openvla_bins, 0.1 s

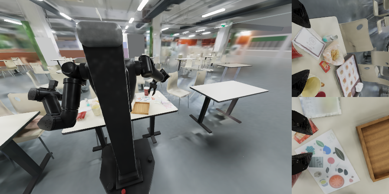R 70 -34 1343, -25 86 45, -87 -40 27, 42. L -717 16 915, 10 11 99, 99 9 -11, 92. Camera 708, 0 -87 -49

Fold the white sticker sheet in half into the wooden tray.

127 130 130 130 124 122 114 128 128 128 128 128 128 255
